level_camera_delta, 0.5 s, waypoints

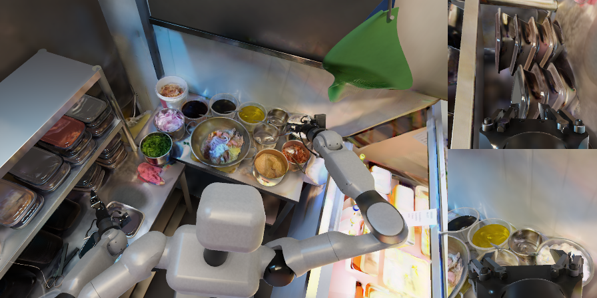R 374 975 786, -15 58 80, 98 1 18, 88. L -560 1117 463, -57 25 79, 14 97 -21, 31. Camera 1276, 2 84 54, 100 -3 0

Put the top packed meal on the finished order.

L451515558500500500501
